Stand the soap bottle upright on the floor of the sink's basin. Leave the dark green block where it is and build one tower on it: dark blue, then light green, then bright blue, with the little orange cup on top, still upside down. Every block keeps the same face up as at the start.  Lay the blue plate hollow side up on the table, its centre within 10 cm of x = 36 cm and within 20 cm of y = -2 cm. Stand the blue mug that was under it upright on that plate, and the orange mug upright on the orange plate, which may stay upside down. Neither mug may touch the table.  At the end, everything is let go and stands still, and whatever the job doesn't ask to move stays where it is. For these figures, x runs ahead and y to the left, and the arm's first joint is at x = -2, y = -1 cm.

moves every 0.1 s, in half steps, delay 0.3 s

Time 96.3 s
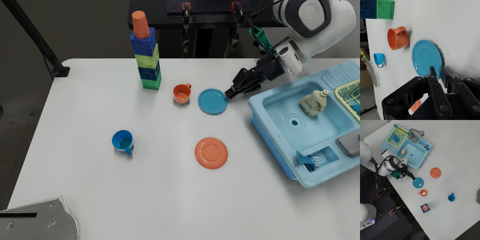C562 R536630339428566478564575517016e594488412

R415452468512500472505
R415468465512498472509
R419476463510496476500
R419484460509496479508
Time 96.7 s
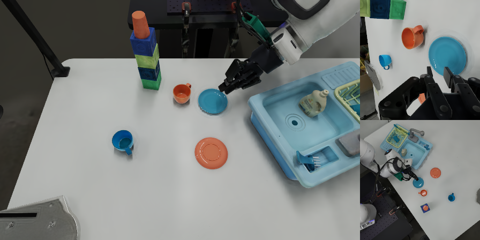C562 R527619335435574482572568516030e586477408

R421488459508496480500
R425494458509496479508
R426498452509494479500
R426498445508494477509
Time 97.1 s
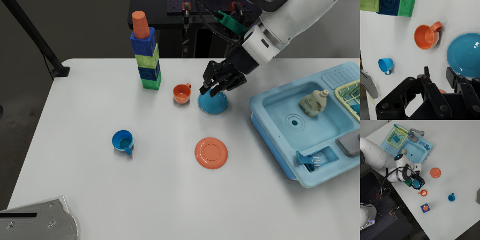C562 R514616330445582485580557516039e571470398

R423496442508494477505
R422496443508494477508
R422496443508494477500
R420498447508496477508
